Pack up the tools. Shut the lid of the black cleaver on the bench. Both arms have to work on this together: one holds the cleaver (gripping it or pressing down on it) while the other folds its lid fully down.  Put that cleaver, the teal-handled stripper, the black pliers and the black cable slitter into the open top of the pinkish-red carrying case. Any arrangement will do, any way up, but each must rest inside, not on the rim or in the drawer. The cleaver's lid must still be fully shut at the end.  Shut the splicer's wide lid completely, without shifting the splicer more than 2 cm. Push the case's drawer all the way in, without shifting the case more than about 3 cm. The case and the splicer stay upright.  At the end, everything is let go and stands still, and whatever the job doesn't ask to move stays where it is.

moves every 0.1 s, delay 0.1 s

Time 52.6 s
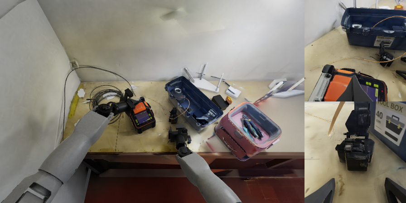C554 R536723364493534594600500508068e575650225 L481675378571542556562500422000e410632245 E500554

R501501520
R502502513
R503501510
R504501506
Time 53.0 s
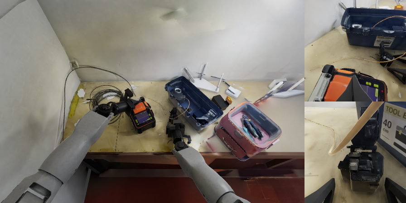C554 R535723371493533594600500507068e571649232 L481675378571542556562500422000e410632245 E500554

R502499503
R501496503
R501497502
R502497502
R502497502
R502497502
R501498501
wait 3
R501499502
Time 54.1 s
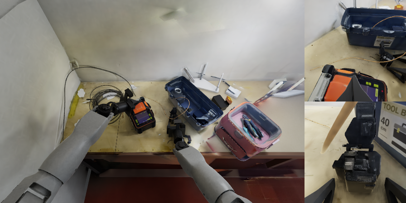C554 R536724372494533594600499507068e571649234 L481675378571542556562500422000e410632245 E500554

R502499504
R501498504
R500498502
hold
hold
